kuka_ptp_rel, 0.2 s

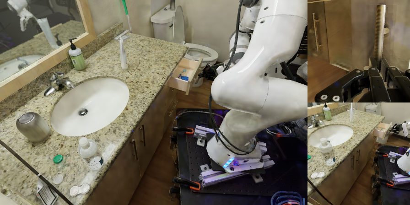R joints -104 38 -2 -121 82 125 -65, 552 18 -81, 30 75 -59, 23 54 81, 12. Camera -356 276 608, 68 4 -73, 6 -100 0

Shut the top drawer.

PTP_REL {A1 -0.36, A2 2.44, A3 2.01, A4 1.89, A5 2.77, A6 -2.23, A7 -1.67}
GRIP(0.3)
